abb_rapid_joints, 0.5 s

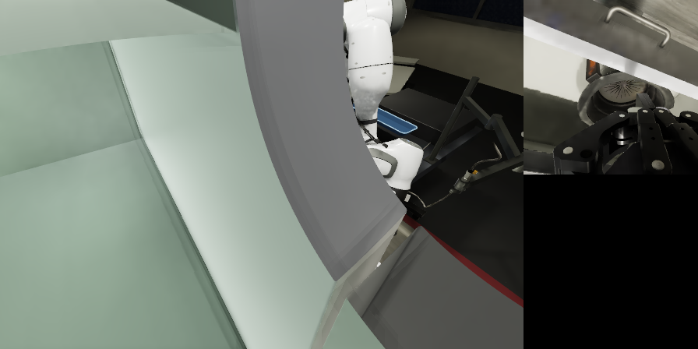R joints 25 22 25 -138 -85 161 108, 299 418 217, 34 14 -93, -33 94 2, 0. Camera 886 615 957, -45 -61 -66, -80 60 0
MoveAbsJ [25.2,21.5,25.3,-138.1,-84.7,161.1,107.9], vmax, fine, tool0;
g_MoveTo 0.0;

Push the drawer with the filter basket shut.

MoveAbsJ [31.5,19.0,28.1,-144.1,-86.2,155.7,122.1], vmax, fine, tool0;
